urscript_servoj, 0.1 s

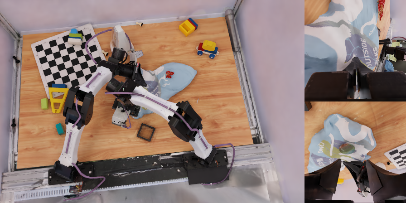R joints 51 118 101 -66 0 -104, 302 5 100, 8 8 -99, 41 91 10, 59. L joints -29 141 109 -28 52 -15, 389 -65 45, -12 -84 -53, -42 -45 79, 0. Camera -99 -48 1274, 30 -3 -95, -11 -99 0
servoj([0.8852, 2.0654, 1.7607, -1.1452, 0.0001, -1.8214]) # right
rq_move(80) # right
servoj([-0.5014, 2.4600, 1.9036, -0.4863, 0.9066, -0.2562]) # left
rq_move(255) # left

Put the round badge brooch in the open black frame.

servoj([0.8830, 2.0623, 1.6526, -1.0491, 0.0141, -1.8510]) # right
rq_move(81) # right
servoj([-0.5059, 2.4754, 1.9013, -0.5086, 0.8605, -0.2405]) # left
